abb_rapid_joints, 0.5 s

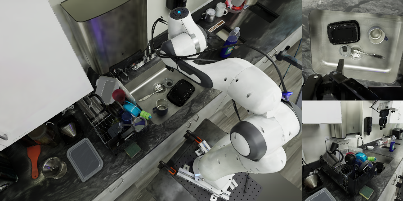R joints -8 -16 -13 -122 -12 107 -15, 429 -217 403, -3 -13 -99, 7 99 -13, 84. Camera 98 344 1251, 31 -33 -89, -74 -67 -1
MoveAbsJ [-8.1,-16.0,-13.2,-121.6,-12.2,106.9,-14.9], vmax, fine, tool0;
g_MoveTo 84.0;

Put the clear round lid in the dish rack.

MoveAbsJ [-8.3,-10.5,-15.3,-121.7,-10.8,111.6,-15.9], vmax, fine, tool0;
g_MoveTo 72.0;
